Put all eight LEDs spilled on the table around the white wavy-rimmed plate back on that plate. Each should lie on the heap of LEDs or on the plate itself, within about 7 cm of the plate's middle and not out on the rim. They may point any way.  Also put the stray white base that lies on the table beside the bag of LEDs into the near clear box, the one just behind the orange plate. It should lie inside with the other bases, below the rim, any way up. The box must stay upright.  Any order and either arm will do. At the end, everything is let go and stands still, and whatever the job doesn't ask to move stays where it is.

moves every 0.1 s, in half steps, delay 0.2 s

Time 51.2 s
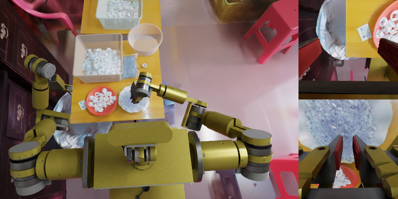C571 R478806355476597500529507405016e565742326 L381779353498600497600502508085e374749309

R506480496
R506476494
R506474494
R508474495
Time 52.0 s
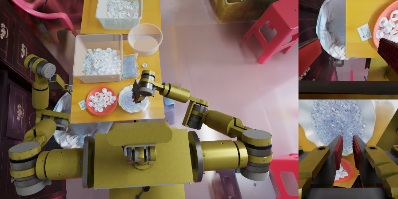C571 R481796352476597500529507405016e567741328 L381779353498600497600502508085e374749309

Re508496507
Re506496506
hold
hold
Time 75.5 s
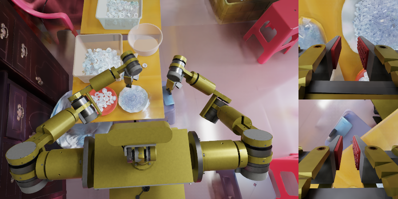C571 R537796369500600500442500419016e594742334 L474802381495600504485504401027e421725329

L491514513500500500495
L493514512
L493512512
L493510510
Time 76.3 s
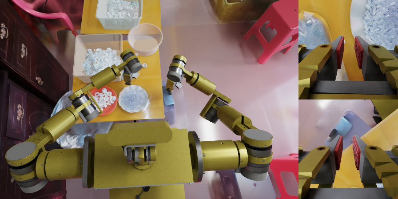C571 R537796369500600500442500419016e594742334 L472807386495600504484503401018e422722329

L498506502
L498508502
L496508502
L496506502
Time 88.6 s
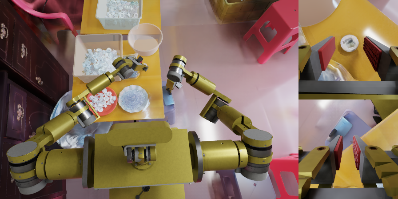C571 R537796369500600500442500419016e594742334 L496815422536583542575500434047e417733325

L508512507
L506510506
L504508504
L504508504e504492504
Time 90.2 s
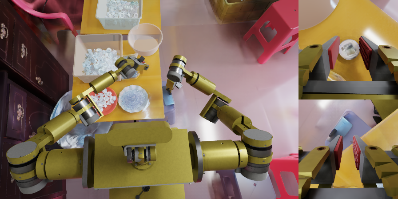C571 R537796369500600500442500419016e594742334 L498818424537583542575501434032e421729326

L498488498
L496486496
L496482496
L496482496
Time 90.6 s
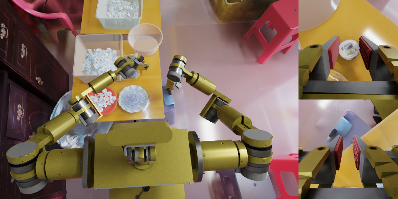C571 R537796369500600500442500419016e594742334 L498816424537583542575501434032e419730326

L494482496
L496490498
hold
hold
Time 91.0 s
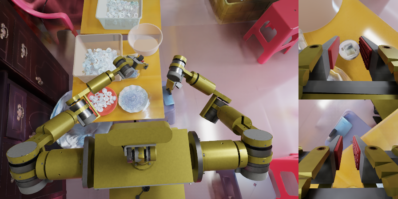C571 R537796369500600500442500419016e594742334 L497812423537583542575501434032e417732326

hold
L490490505498500502500e500492506
L463460518497502508500e491470519
L434420530497506516500e480444533
L416384531495512520500e475420540
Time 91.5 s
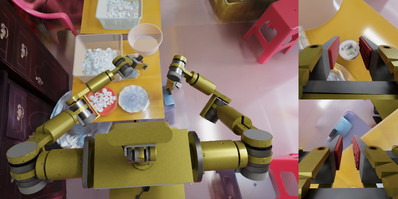C571 R537796369500600500442500419016e594742334 L493810423534585540574502433032e415728328

L412352522495516520500e469404542
L415334507495520518500e465396538
L425330489493524516500e468392530
L439344478493524512500e475400520
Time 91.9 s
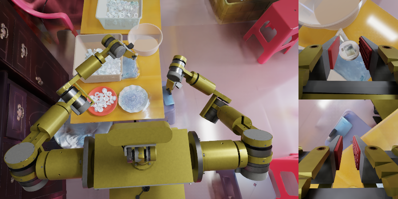C571 R537796369500600500442500419016e594742334 L474781426525592531564508424032e410711335

L458372475495520508500e479422511
L475422482498512504500e488454505
L492470495e494484502
L500494500
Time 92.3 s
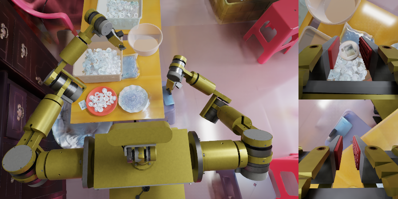C571 R537796369500600500442500419016e594742334 L464754421523594524551509415032e405695339

hold
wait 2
L478548505500504504500e494526500
L429652509497512512500e484578493
L392730495491518519500e479612483
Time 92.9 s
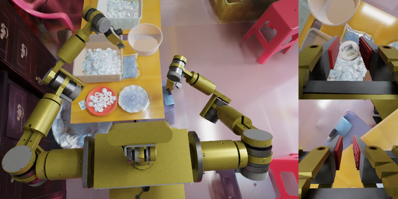C571 R537796369500600500442500419016e594742334 L463757422523594524549510413032e404698338

L409694478491516517500e485590481
L463582484496506506500e491542489
L492514495
hold
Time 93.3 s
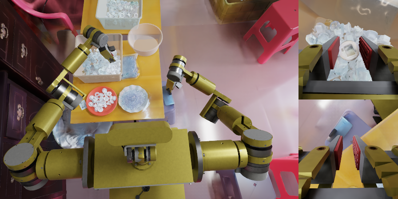C571 R537796369500600500442500419016e594742334 L445794420514597517539510409032e401712336

hold
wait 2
L504510502
L508518505
L506512502
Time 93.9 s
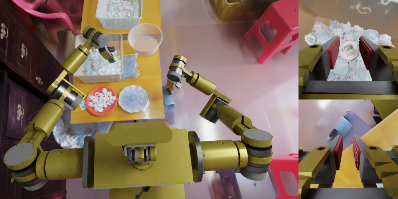C571 R537796369500600500442500419016e594742334 L445793420515597518539511409032e401713336

L504512502
L506516502
L506514500
L506512502
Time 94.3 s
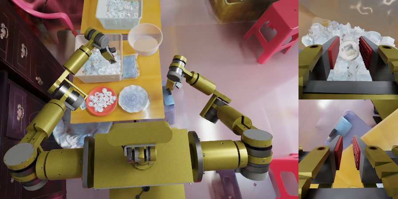C571 R537796369500600500442500419016e594742334 L447797421515597518539510409032e403712336

L506514502e508486505
L504512502
L500508502
L502502500500500500514
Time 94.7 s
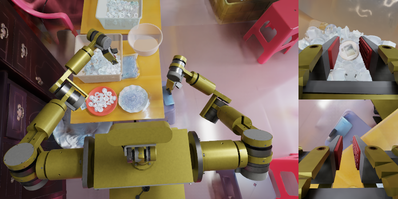C571 R537796369500600500442500419016e594742334 L448800421515597517539510408032e404711336

L500500500500500500511
L500500500500500500508
hold
hold
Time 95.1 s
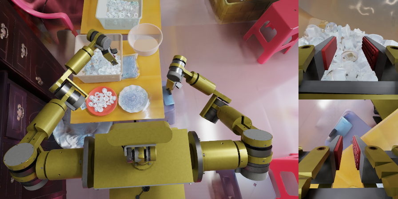C571 R537796369500600500442500419016e594742334 L448800421515597517539510409042e405711336

hold
L498490498
L496480496
L496476496
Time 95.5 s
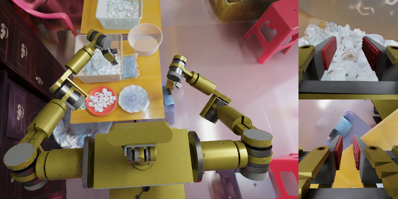C571 R537796369500600500442500419016e594742334 L448800421515597517539510408042e404711336

L496476496
L498486500
hold
hold
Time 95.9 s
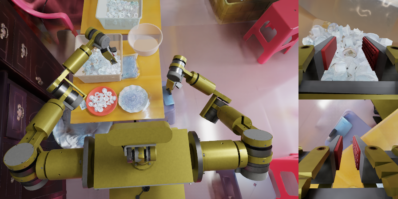C571 R537796369500600500442500419016e594742334 L447795420515597518539511408042e402711337

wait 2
L498460498e496484504
L492374493e483452511
L487314489e475430512
L485346487e481442509
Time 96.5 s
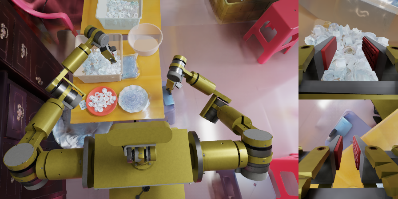C571 R537796369500600500442500419016e594742334 L446783419515598517539510408042e400707337

L492434495e492474503
L500488502
hold
hold
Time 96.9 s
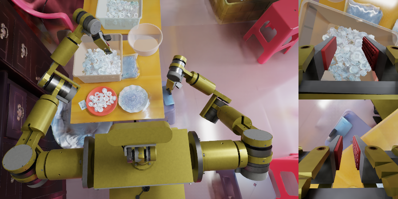C571 R537796369500600500442500419016e594742334 L445763418515597518539511408042e397699339

hold
hold
hold
hold
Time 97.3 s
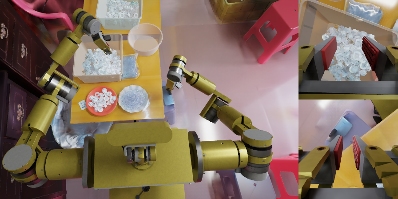C571 R537796369500600500442500419016e594742334 L445763418515597518539511408042e397699339

hold
hold
hold
hold
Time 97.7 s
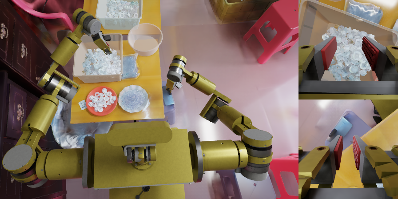C571 R537796369500600500442500419016e594742334 L445763418515597518539511408042e397699339

hold
hold
hold
hold
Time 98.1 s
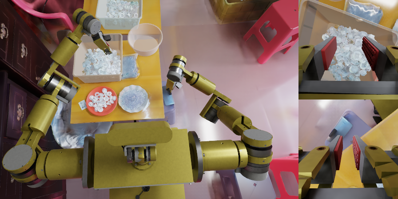C571 R537796369500600500442500419016e594742334 L445763418515597518539511408042e397699339

done
